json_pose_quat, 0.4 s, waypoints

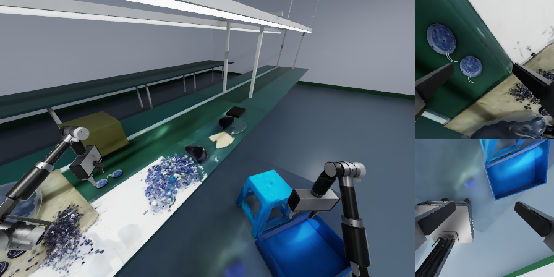R 452 -412 55, -2 -1 -100, 0 -100 1, 82. L 642 597 90, 0 1 -100, -98 -20 0, 81. Base. Camera 138 -1 700, 82 0 -58, 0 -100 0
{"right": {"position": [0.452, -0.412, 0.055], "rotation": [0.003, 1.000, 0.002, -0.012], "gripper": 0.082}, "left": {"position": [0.642, 0.597, 0.090], "rotation": [0.003, -0.774, 0.633, 0.003], "gripper": 0.081}, "base": [0.000, 0.000, 0.000]}

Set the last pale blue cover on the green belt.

{"done": true}
